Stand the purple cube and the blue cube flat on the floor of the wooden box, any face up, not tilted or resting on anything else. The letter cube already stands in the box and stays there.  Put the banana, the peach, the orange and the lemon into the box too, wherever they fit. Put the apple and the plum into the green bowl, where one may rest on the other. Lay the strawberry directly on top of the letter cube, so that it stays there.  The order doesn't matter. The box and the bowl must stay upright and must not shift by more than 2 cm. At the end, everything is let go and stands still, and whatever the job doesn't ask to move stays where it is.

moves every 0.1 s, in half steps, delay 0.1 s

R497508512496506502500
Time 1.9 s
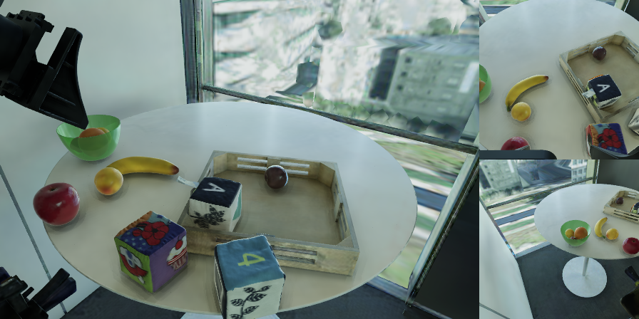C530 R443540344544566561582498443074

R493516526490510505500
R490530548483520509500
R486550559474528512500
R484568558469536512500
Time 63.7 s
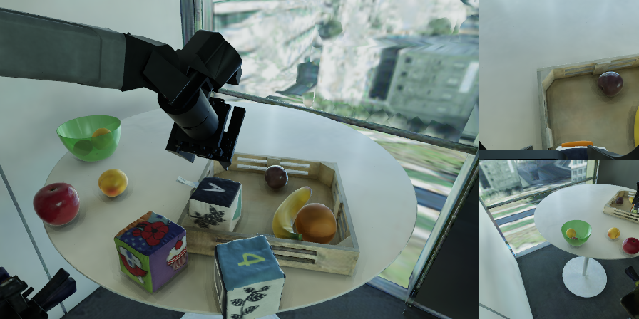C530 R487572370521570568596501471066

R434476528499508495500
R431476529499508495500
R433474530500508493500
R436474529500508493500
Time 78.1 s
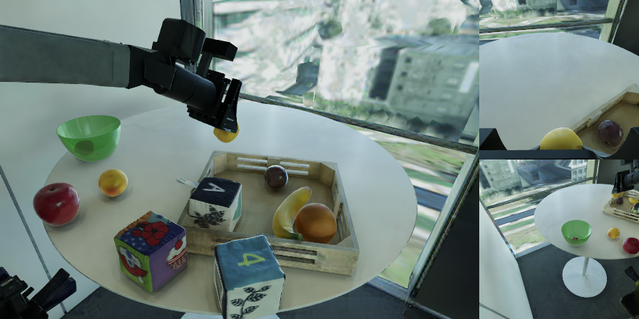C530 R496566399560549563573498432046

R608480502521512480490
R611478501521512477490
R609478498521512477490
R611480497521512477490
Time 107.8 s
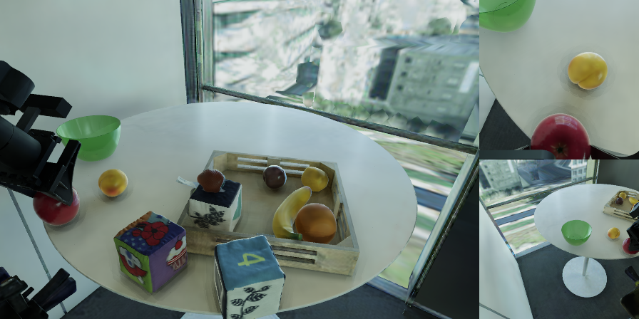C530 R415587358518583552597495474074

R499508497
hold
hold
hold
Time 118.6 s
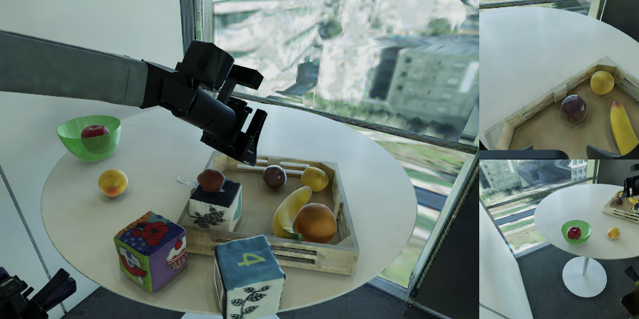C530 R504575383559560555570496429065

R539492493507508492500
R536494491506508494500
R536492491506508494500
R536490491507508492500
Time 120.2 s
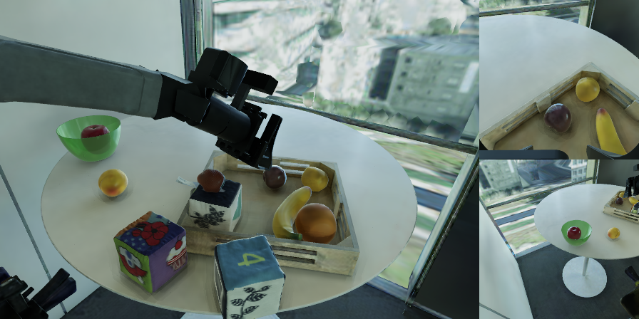C530 R512576381564556553566496425065

R496498502
R495500501
R495500501
R496500500
R496500500
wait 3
R514510520
R529522541502498501500
R547532558504498498500
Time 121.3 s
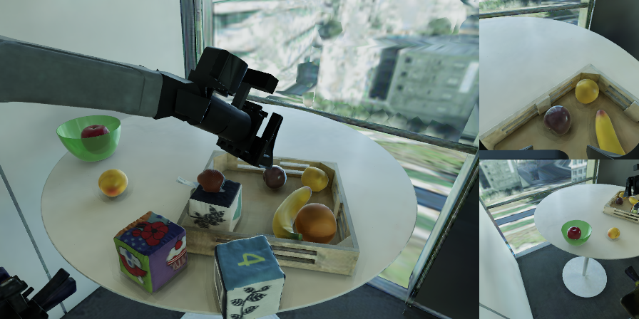C530 R513575382564554554566496425065

R547552558
R525558536497498505500
R512566526493498508500
R503564518493498508500
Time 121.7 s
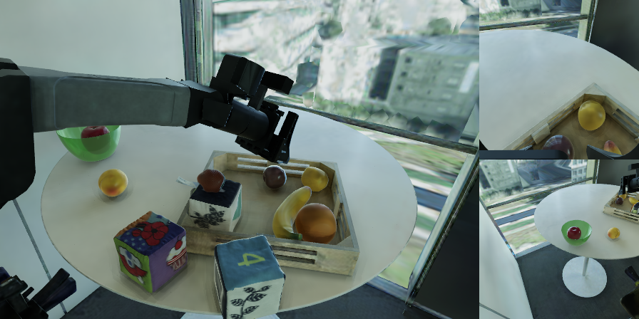C530 R522579390566550556566496425065

R508558521495498504500
R504554516495498504500
R498552511494498506500
R496548507493498508500
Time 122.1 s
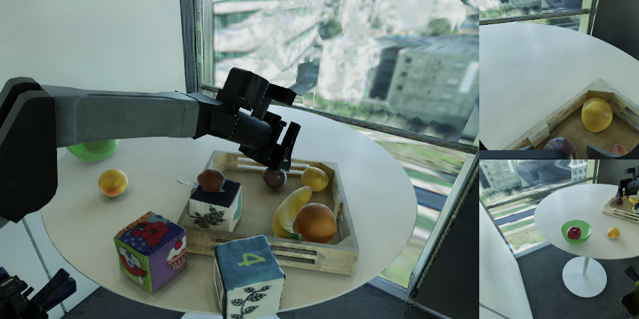C530 R524585392566551555566496425065

R494542506494498506500
R492540505494498506500
R492544502493498508500
R491548504493498508500
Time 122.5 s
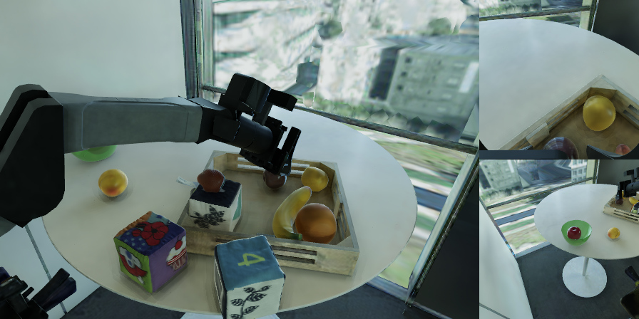C530 R524587393565552555566496425065

R491552504493498508500
R492548502493498508500
R492538502494498506500
R492532502494498506500
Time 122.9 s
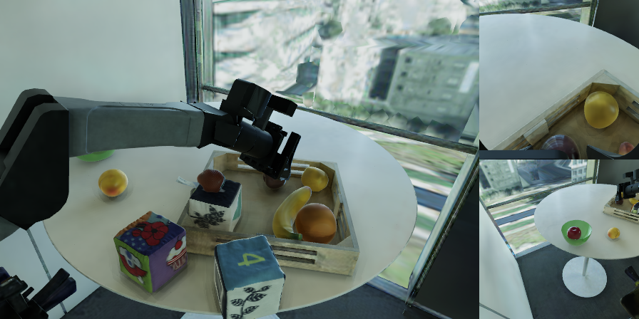C530 R524590393565553554566496425065

R491526504495498504500
R492526502495498504500
R492526502495498504500
R492524502497498505500
R495520501
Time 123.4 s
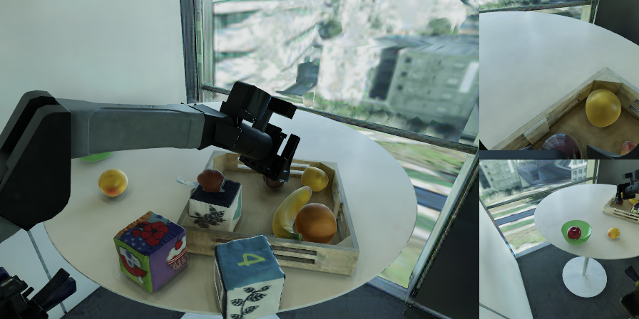C530 R524592393564554554566496425065

R497510501
hold
R502492501
R502490501
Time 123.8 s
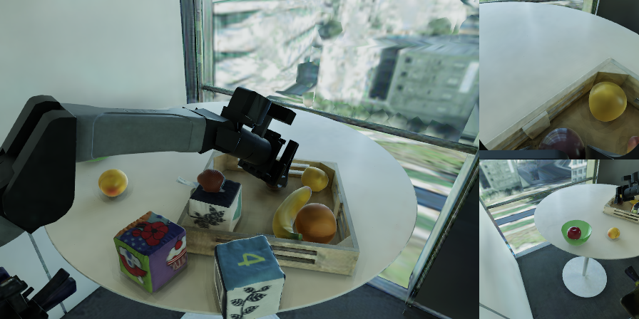C530 R523595393563557553566496425065

R502492501
R502492501
R502494501
R502492501
R501494503
R502494501
R502494501
R502494501
R502494501
R502494501
R502494501
R502494501
R502494501
R502494501
R502494501501500498471
R502494501501500498471
R502494501501500498483
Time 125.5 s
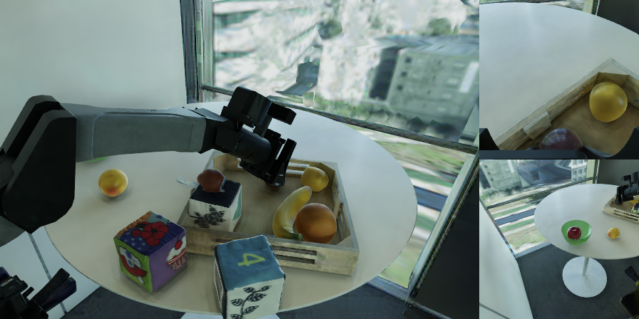C530 R523595393563557554567497426052

R502496501501500498486
R500496500501500498486
R500496500500500500486
hold
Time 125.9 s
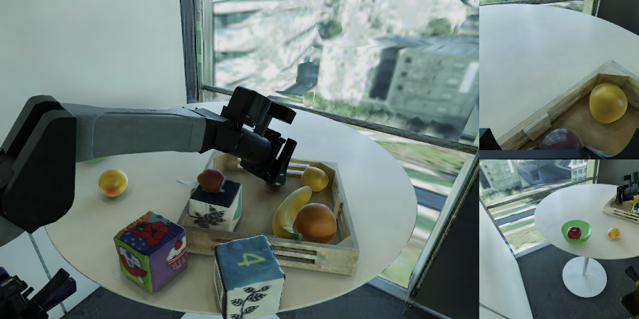C530 R523594393563556554567497426051

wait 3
R499484497501500498490
R499468497
R497424498507500492490
R497382498510500487490
R495358497514500485490
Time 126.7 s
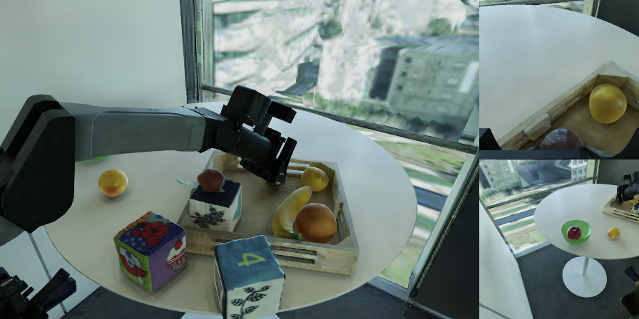C530 R523592393563555554567497426051

R494354499515500483490
R471386501509496489490
R451426503502492497490
R426472511492488505490
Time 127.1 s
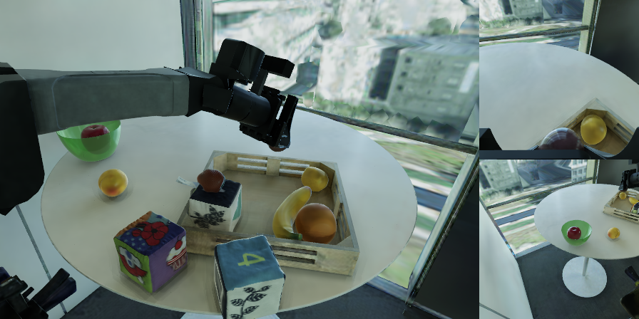C530 R522568393568544559567497425051

R408500517487482511490
R396514517485480514490
R392518512482480515490
R398514507483480513490
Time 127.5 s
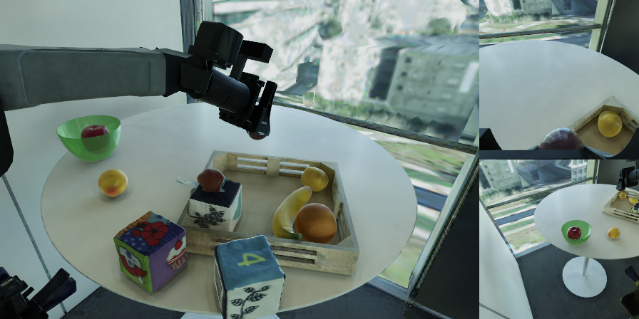C530 R510565397562548562572497431051

R402506504484480511490
R402504504485480510490
R404506505485482510490
R401508506483482509490
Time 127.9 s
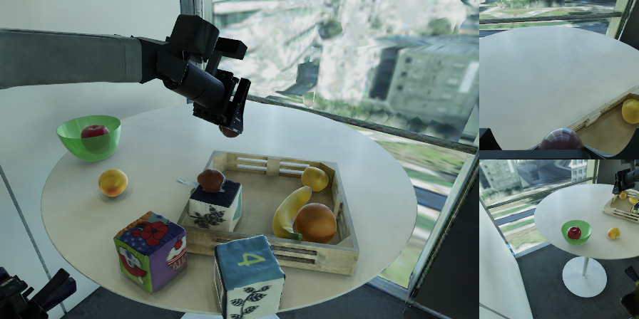C530 R495566399553555565578498438051

R399510505483480509490
R400514500483480509490
R401514499483480509490
R402510500484482507490
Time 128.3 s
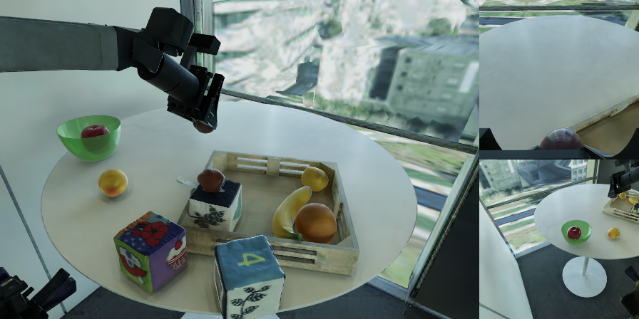C530 R481565402545560566584497446051

R404508501484482507490
R402510500483482506490
R401510499483482506490
R404512496484482504490
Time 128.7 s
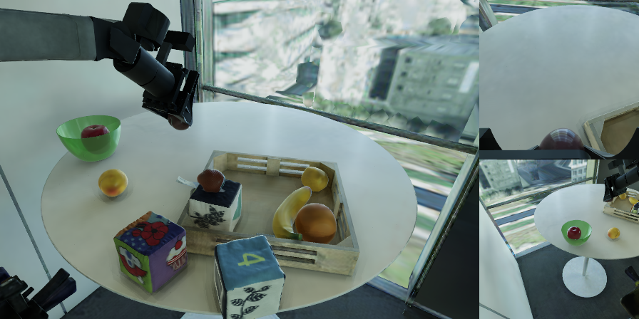C530 R466565405536565567589498454051

R404510496484482504490
R405510495485482502490
R410508495485484502490
R410508495486484501490
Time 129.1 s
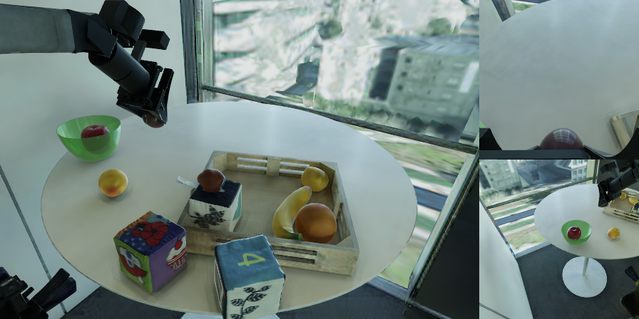C530 R451566408528569567593498463051

R410506495486484501490
R413504494486484501490
R413502497487484499490
R414496500489486498490
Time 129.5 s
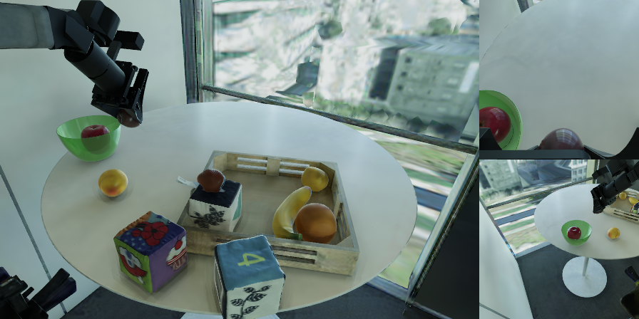C530 R435568410520573565596498473051

R419492503492486498490
R418494504492486498490
R417498506491486499490
R417504506489486498490
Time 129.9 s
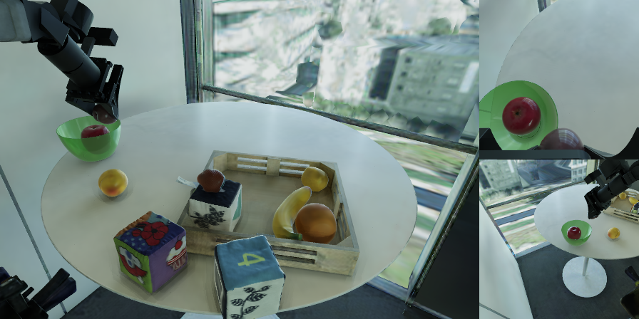C530 R421566411514574565598497483051

R420526508487488499490
R430556507481490500490
R453572500477494500490
R475586495475498499490
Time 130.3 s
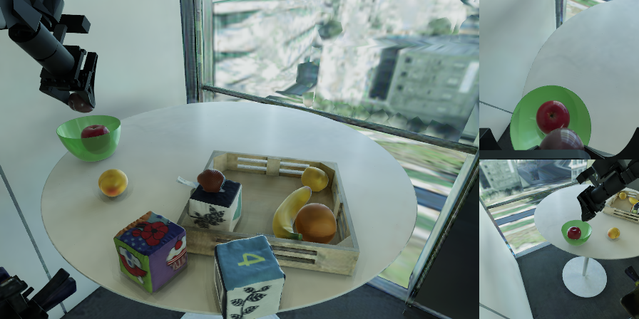C530 R407562414508574567600497492051

R491582492478500498490
R496572495480500498490
R498568496482502499490
R498566496482502499490
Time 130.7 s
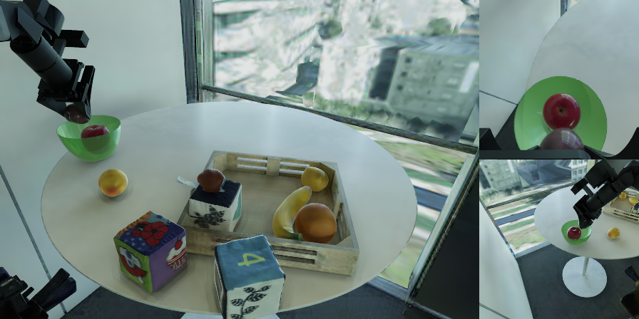C530 R404569414507578562600496494051

R499558497485502498490
R499550497487500499490
R499546497489500498490
R499546497489500498490
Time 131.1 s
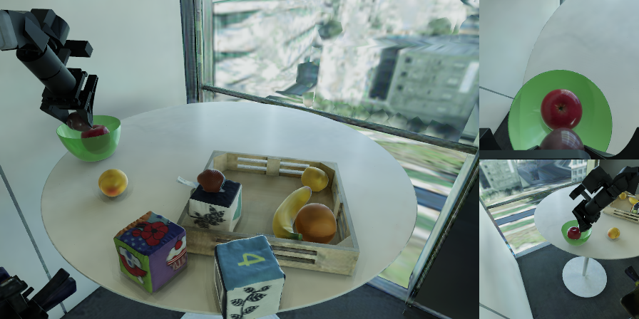C530 R404574414507581559600496494051

R499550497489500498490
R499550497488500497490
R499550497488500500490
R499548497489500498490
R499542497489500498514
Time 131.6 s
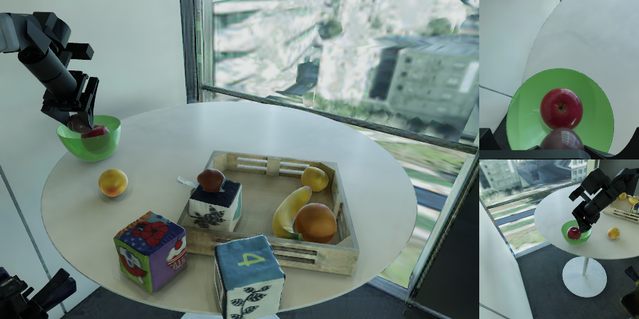C530 R404575414507581558600496494051

R499536497491500499513
R499536497491500499512
R498534496491500499500
R498524496494500499500
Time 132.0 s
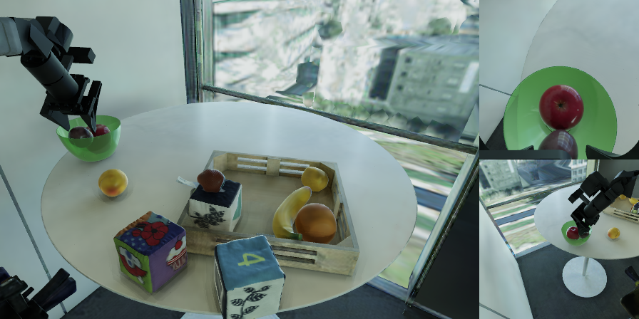C530 R404578414506582556600496494064

R498510496
hold
R501496498
R503496499
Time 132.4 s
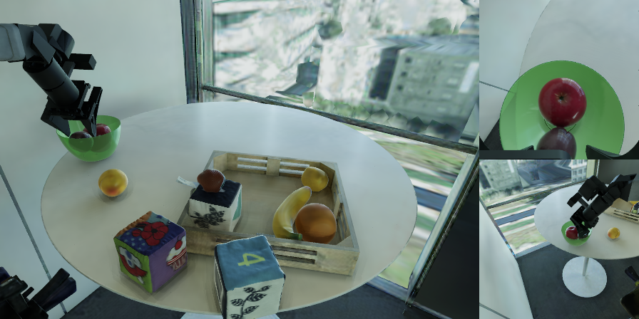C530 R404581414507584554600496494064

R503496499
R503496499
R501496498
R501496498
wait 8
R500496500
R500494500
R502494501
R502494501
R501492503
R499492502
R499492502
R499492502
R499494502
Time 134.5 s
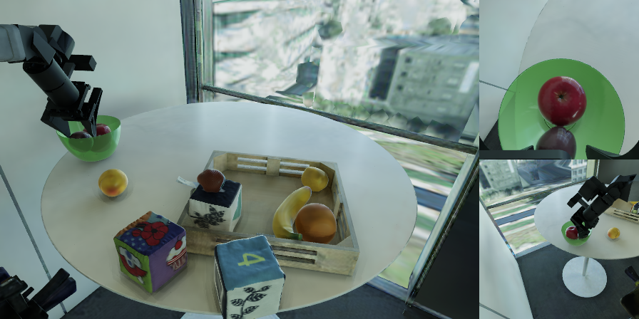C530 R404581414507584554600496494064

hold
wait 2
R502484501503500499500
R502468501507500500500
R508440491513502498500
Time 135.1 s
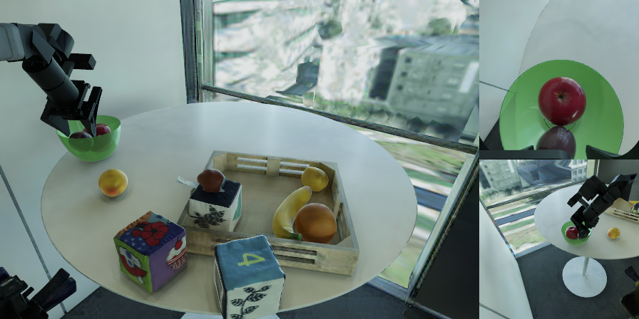C530 R404580414507584554600496494064

R513418482519504500500
R523430458520508498500
R533450445522510499500
R543488437520514498500
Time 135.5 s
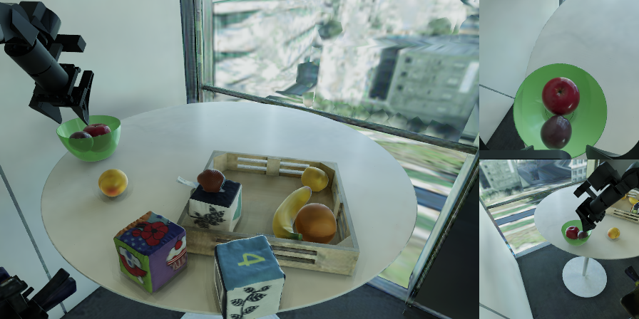C530 R404569408508579560600496493064

R548512440520516498500
R546522451520516498500
R542520453525516497500
R543512456530516497500
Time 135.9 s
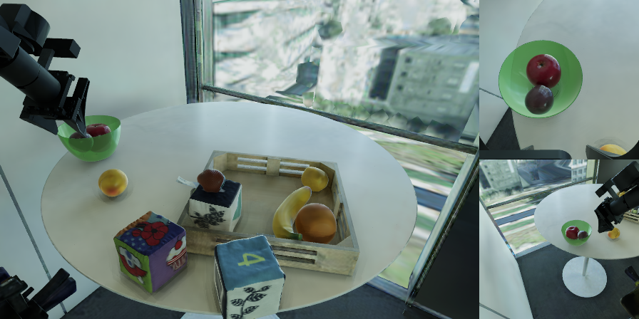C530 R410571393513576563599495486064

R544506454533514496500
R546500455535514496510
R546500455536514494510
R540504456535514493506
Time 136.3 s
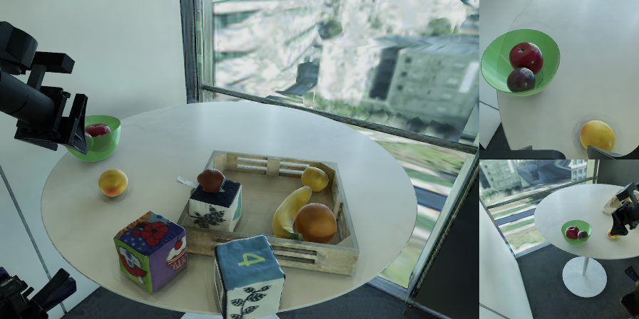C530 R416573380519568571597495478071

R528500480526510495500
R526498488525508494500
R525498489522506495500
R524506479519506495500
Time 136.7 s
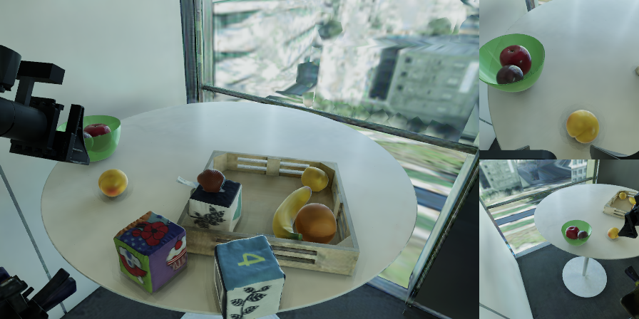C530 R420574373525558577596496473074

R522508478515506498500
R517506487514504497500
R515506490511504497500
R511508493508502498500
